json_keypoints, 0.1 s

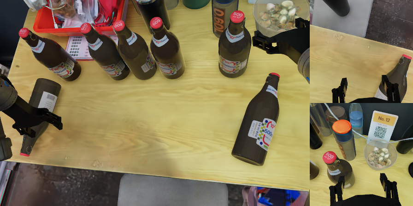R 462 -325 220, 78 22 -59, 27 -96 0, 72. L 275 222 128, -23 -7 -97, -28 96 0, 72. Camera 149 -209 704, 31 24 -92, 6 -97 -23
{"right": {"points": [368.0, -350.4, 290.8, 449.4, -280.0, 220.4, 474.1, -369.1, 220.5]}, "left": {"points": [303.5, 230.4, 244.4, 262.7, 266.4, 128.1, 288.0, 178.3, 128.0]}}

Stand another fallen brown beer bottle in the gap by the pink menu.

{"left": {"points": [291.4, 281.3, 226.7, 260.3, 327.7, 110.9, 263.0, 235.7, 109.9]}}
